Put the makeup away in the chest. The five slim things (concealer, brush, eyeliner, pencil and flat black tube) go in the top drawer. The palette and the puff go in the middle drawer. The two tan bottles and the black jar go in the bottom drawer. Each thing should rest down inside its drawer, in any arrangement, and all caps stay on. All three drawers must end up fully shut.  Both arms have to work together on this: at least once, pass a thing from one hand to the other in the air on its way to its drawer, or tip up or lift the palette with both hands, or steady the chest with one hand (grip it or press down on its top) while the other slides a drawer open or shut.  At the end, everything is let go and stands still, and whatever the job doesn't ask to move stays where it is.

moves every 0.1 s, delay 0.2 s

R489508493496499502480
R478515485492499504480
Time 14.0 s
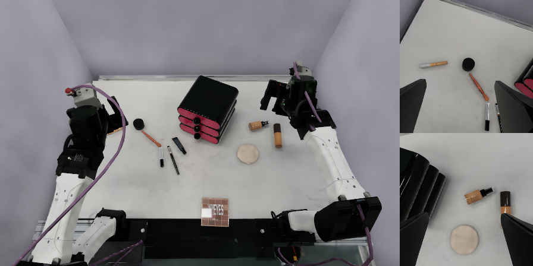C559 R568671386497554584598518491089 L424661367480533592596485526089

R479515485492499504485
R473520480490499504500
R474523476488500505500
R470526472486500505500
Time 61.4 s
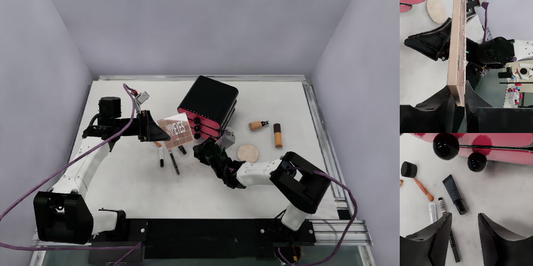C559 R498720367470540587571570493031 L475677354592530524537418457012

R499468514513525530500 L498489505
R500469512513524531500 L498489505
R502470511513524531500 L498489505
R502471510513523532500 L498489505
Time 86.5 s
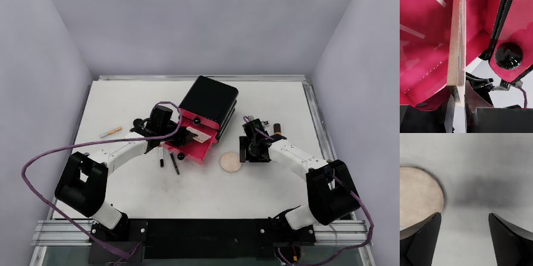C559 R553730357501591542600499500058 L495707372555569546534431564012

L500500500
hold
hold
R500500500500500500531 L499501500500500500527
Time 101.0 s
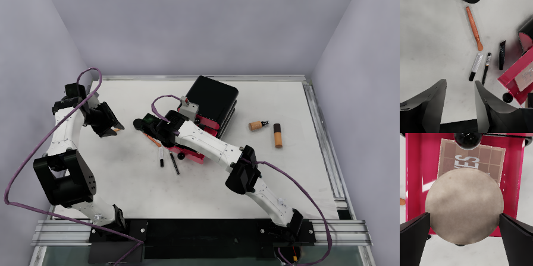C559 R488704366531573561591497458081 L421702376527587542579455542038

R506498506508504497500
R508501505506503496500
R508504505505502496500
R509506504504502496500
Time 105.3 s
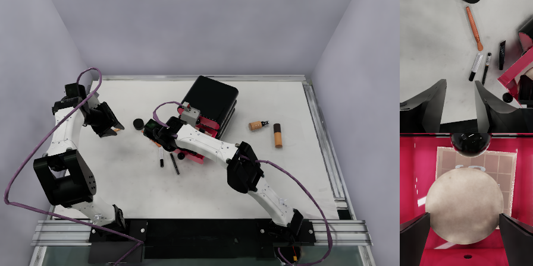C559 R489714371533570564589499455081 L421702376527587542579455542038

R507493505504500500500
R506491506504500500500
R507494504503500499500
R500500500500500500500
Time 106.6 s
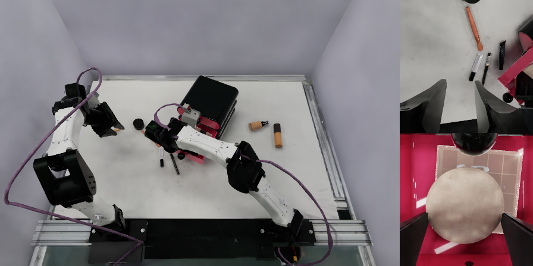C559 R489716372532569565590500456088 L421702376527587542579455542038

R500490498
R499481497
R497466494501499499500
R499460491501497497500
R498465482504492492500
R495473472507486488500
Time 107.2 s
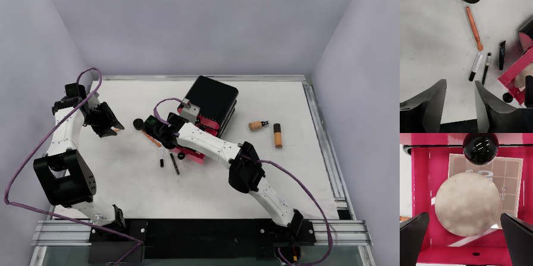C559 R486703373527568568589508456088 L421702376527587542579455542038

R489484462509481486500
R484481458512478488500
R485475473512483495500
R482477477514485500500
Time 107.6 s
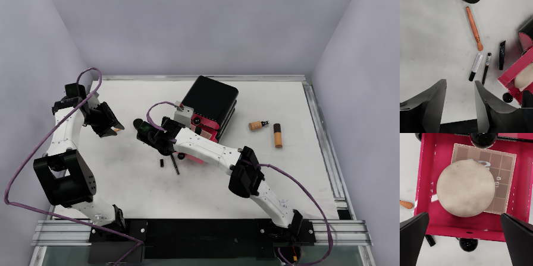C559 R483703360523563574596496473088 L421702376527587542579455542038

R482485478514485501500
R488492482511489499500
R484498477511487500500
R481502475512487502500
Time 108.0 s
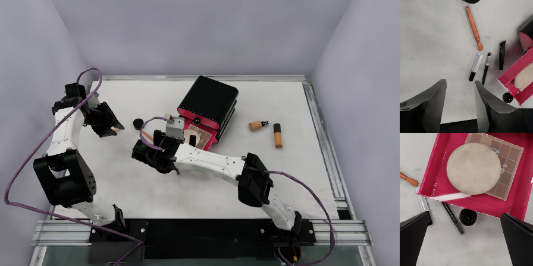C559 R480703354515558580599495485088 L421702376527587542579455542038

R488514474512487502500
R487518475512487503500
R488507485510491505500
R492505496509494506500
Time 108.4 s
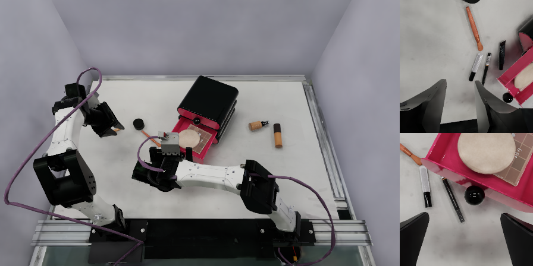C559 R477711345505553585600493499088 L421702376527587542579455542038

R495505504508495507500
R505504515507497505500
R509500524506498504500
R509491534506499505500
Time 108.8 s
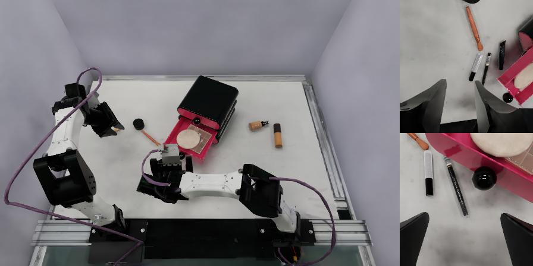C559 R477718343498550586600494505088 L421702376527587542579455542038

R512486541505500506500
R513485541504499505500
R511486538502498505500
R511488538502497504500
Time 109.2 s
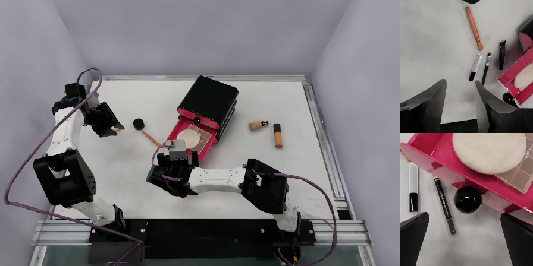C559 R483719355499547588600495503088 L421702376527587542579455542038

R512489538502497503500
R513490538502497503500
R513490538502497503500
R512489535502497503500
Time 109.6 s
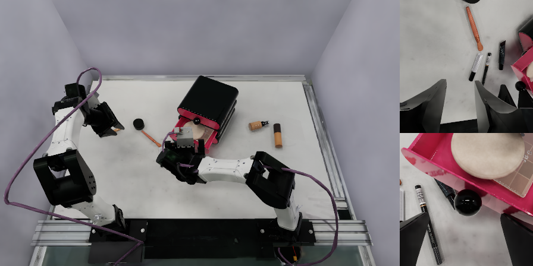C559 R489719367500548588600496503088 L421702376527587542579455542038

R510489531502497503500
R507489525502496503500
R502490515502496503500
R501490512502497503500
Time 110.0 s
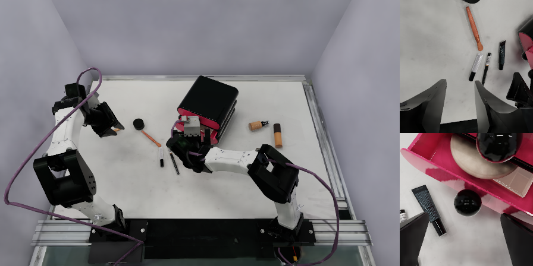C559 R493719377499548588600496503088 L421702376527587542579455542038

R500490511502497503500
R501491512502498503500
R502490513503498503500
R502490512503499503500
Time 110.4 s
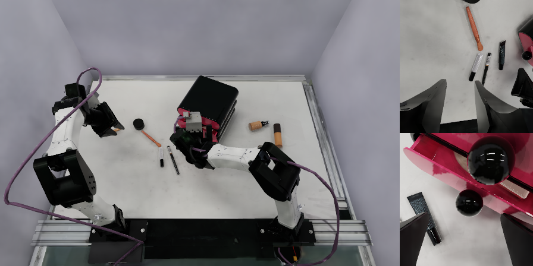C559 R494719379498548588600496505088 L421702376527587542579455542038

R502491511503499503500
R502492511502499503500
R501492510502499503500
R500493508502499503500
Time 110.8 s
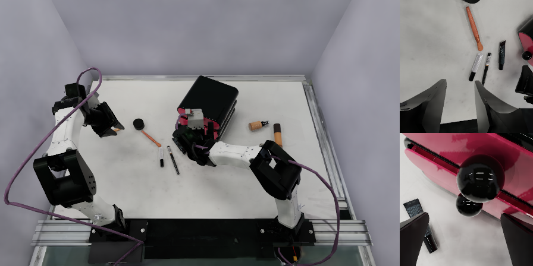C559 R496718382498548588600496505088 L421702376527587542579455542038

R499493506502499503500
R498493505502499503500
R498492505503499503500
R499492505503499503500
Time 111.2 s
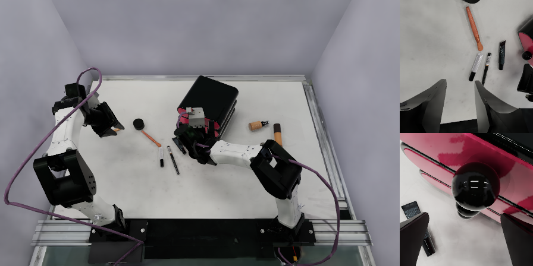C559 R496718383497548588600496505088 L421702376527587542579455542038

R499492505503499503500
R499492505503499503500
R499492505503500503500
R499493505503500503500
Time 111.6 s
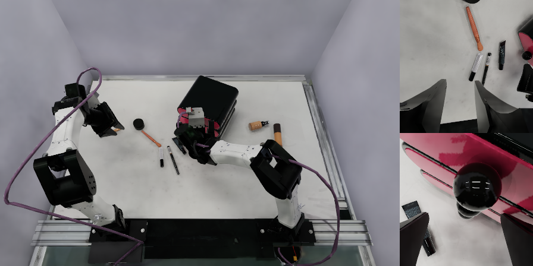C559 R496718383497548588600496506088 L421702376527587542579455542038

R500493505503500503500
R500493505503500503500
R500493505503500503500
R500493505503500503500
R500493505503500503500
R500493504502500502500
R500493504
R501493504
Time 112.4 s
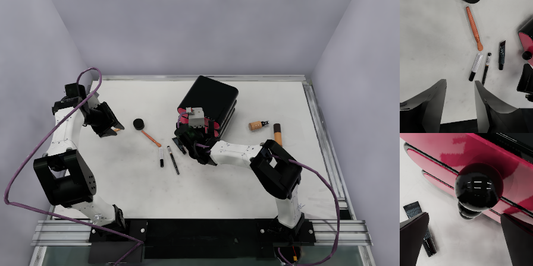C559 R495718383496547588600497506088 L421702376527587542579455542038

R501493503
R501493503
R501493503
R501493503
R501493503
R501493503
R501493503
R500494502
R500495502
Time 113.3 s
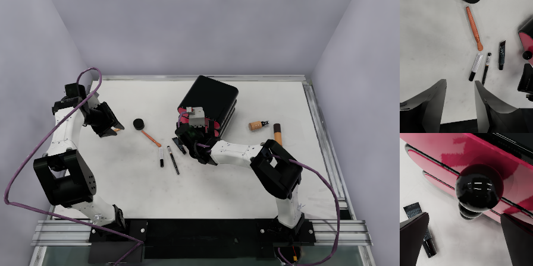C559 R496718383496547588600497507088 L421702376527587542579455542038

R500495501
R499496501
R492494488501500501460
R484492475500500501460
R485492475500500500463
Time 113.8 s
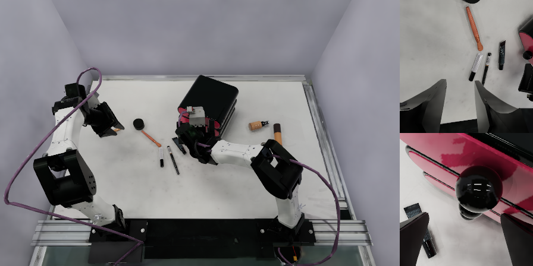C559 R496717384496547588600498506063 L421702376527587542579455542038

R475499468495495498490
R467506466489491496494
R468508469488491495500
R463516465483487494500
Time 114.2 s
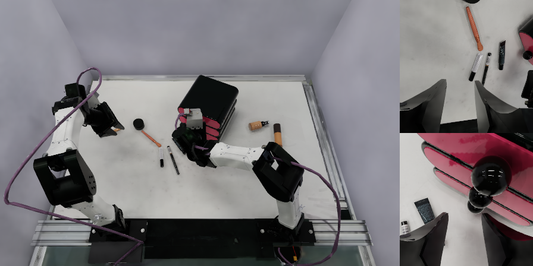C559 R490712378492547588600499510040 L421702376527587542579455542038

R463530459478484491500
R472537463479487490500
R472541458478486489500
R474541456477486490500
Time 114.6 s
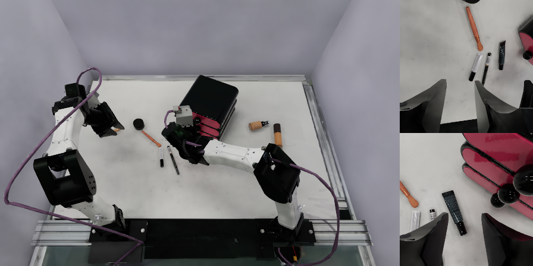C559 R480709374483554582598500520040 L421702376527587542579455542038

R473537458479486491500
R479541463483489492500
R488545468486492493500
R492547473488495493500
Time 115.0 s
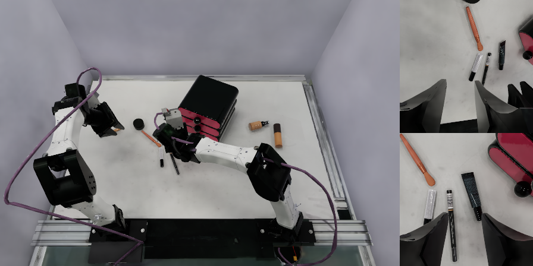C559 R473714368477566572595500531040 L421702376527587542579455542038

R494545476490496494500
R494543477491496494500
R494540477492496495500
R494539478492497495500
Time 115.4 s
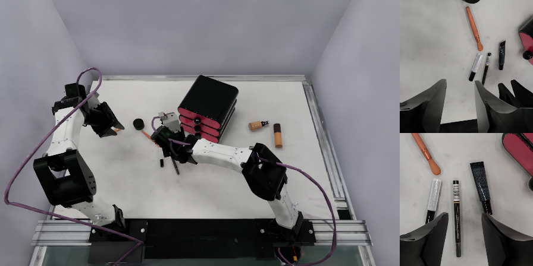C559 R473719366476569568594500533040 L421702376527587542579455542038

R494539478493497495500
R493539478493497495500
R494538478493497496500
R494535479494497496500
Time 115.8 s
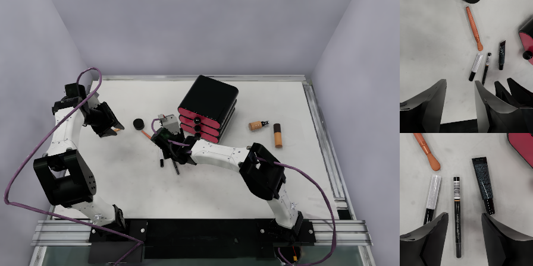C559 R472722366476570567594500534040 L421702376527587542579455542038

R495532480494497496500
R495529481494498496500
R496529480494498496500
R496529480494498495500
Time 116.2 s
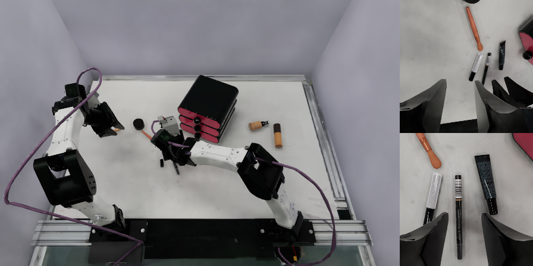C559 R472723365476570567594500534040 L421702376527587542579455542038

R496529481494498495500
R496529480494498495500
R496529481494498495500
R496528481494498496500
R496527481494498496500
R496527481494498496500
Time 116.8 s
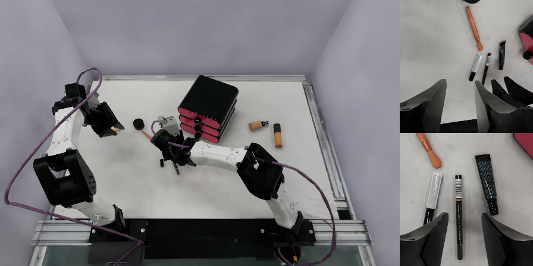C559 R472723365476571566594500534040 L421702376527587542579455542038

R496527481494498496500
R496527481494498496500
R496527481494498496500
R497525482495498496500
R500518487496499496500
R503508494498500497500
R505502499
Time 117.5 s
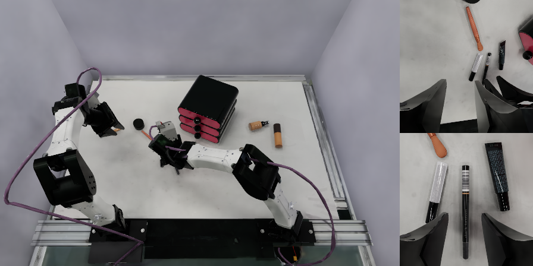C559 R470730361476574563593499537040 L421702376527587542579455542038

R505502500
R505502500
R505502500
R505502500
R505501500
R505502500
R504501500
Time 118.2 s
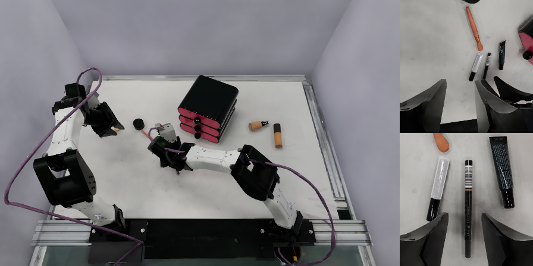C559 R470730360476574563593499537040 L421702376527587542579455542038

R503500500
R503500501
R503503501
R503506501500500499500
R503509501
R504512501499499499500
R502511502
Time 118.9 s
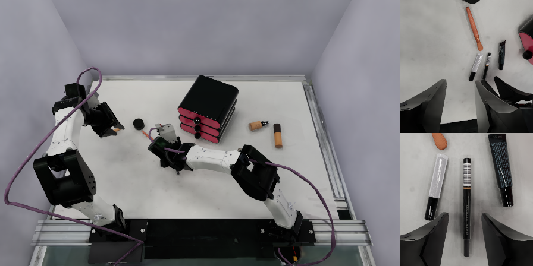C559 R471731360477575562593498537040 L421702376527587542579455542038

R501510503
R501509504
R501509505501499500500
R501510505
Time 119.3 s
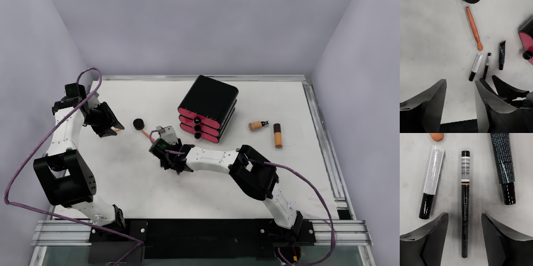C559 R471734359477576561593498537040 L421702376527587542579455542038

R500508505
R501509505
R501509505
R501507505
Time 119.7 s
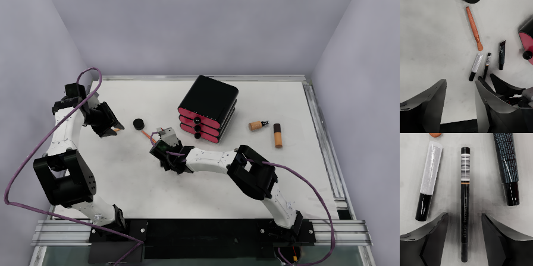C559 R471737359478576561593498537040 L421702376527587542579455542038

R500508505
R502511504
R503511504
R500500500500500500500
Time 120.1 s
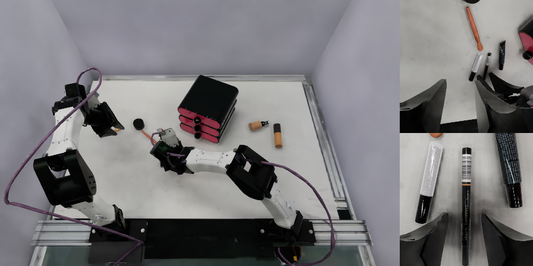C559 R471737359476575561593499537040 L421702376527587542579455542038

R500500500
hold
hold
R501501500500500500460
R501500500500500500460
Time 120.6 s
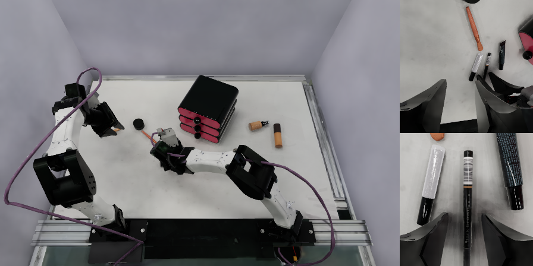C559 R470737360476575562593499537033 L421702376527587542579455542038

R501500500500500500475
R501500500500500500492
R501500500500500500492
R501501500500500500492
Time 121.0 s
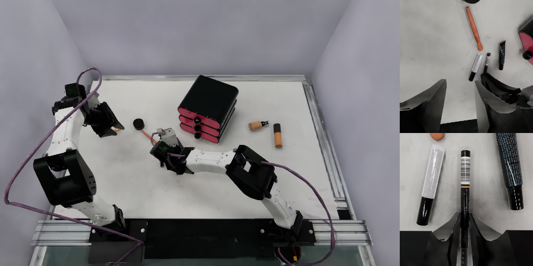C559 R470737360476575562593499537010 L421702376527587542579455542038

R500487500
R500473499
R500470484499500499492
R499467471
R496466465500501501492
R496468459
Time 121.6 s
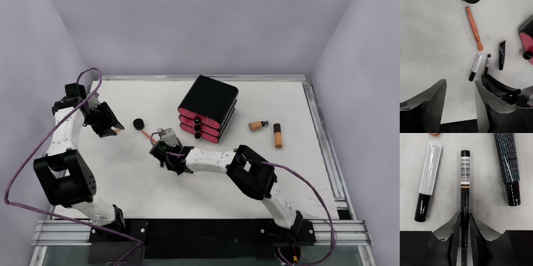C559 R472737357479577560593497537010 L421702376527587542579455542038

R501474460503503502491
R505479463504504501491
R508484461504505501491
R507484463505504502491
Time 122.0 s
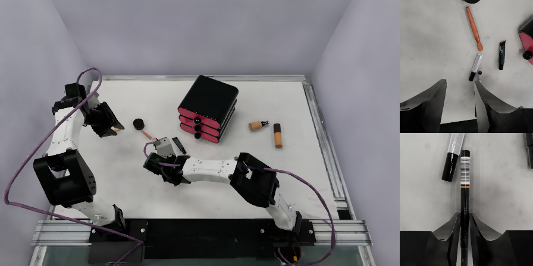C559 R469733342477578558592497539010 L421702376527587542579455542038

R507484467505504503491
R506481477505504504491
R504486488505504504491
R504491495505504504491
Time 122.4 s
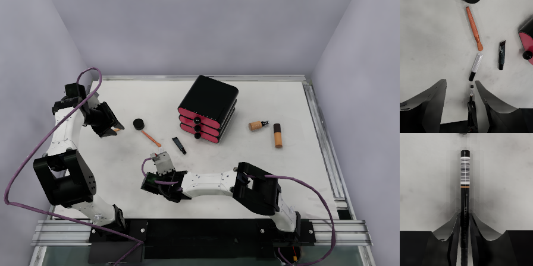C559 R470735329478579558592496540010 L421702376527587542579455542038

R504495498505504503491
R501495498505503504491
R497493499505502505491
R497495499505501504491
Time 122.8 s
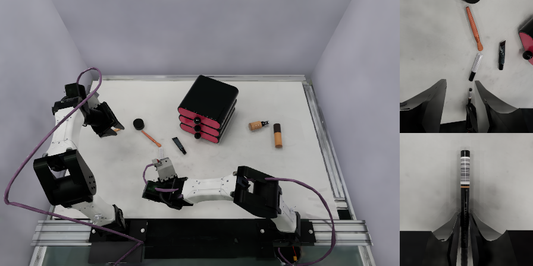C559 R472737326480578559593496537010 L421702376527587542579455542038

R498496498504501504491
R499498496503501503491
R499500495502500503491
R499499496
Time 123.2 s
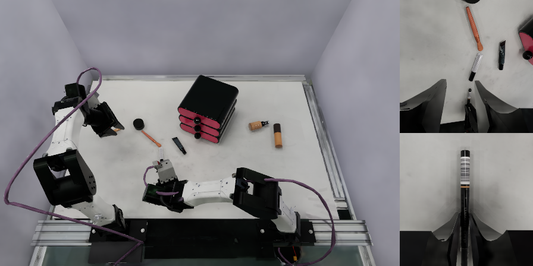C559 R471737325479576562593496536010 L421702376527587542579455542038

R500499497
R500499497
R500499497
R500499497
